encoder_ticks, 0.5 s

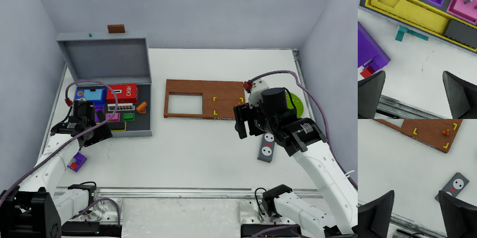R joints 23 53 57 -48 1 1, 236 -209 242, 65 26 -71, 38 -93 1, 67. L joints -2 61 37 -38 -13 -25, 231 321 111, 47 21 -86, 43 -90 1, 87. Camera -166 6 976, 49 0 -87, 1 -100 0
2309,2654,2695,1499,2058,2055,67,2020,2740,2473,1616,1901,1767,87

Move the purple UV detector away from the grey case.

2309,2654,2695,1499,2058,2055,68,2111,2610,2396,1518,1844,1661,88
